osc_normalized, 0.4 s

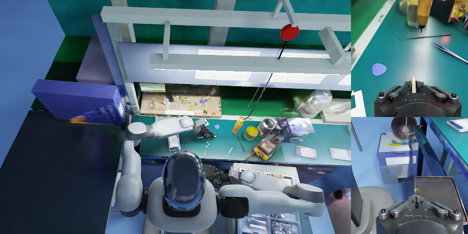R 230 -189 -38, 16 75 -65, 98 -21 0, 2. L 513 -249 25, 7 -70 -71, -99 -11 1, 9. Camera -145 28 1368, 52 0 -86, 1 -100 1

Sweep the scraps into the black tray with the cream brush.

[0.000, 0.000, 0.000, 0.000, 0.000, 0.000, 1.00, 0.010, -0.034, -0.047, -0.009, -0.001, -0.225, 0.90]
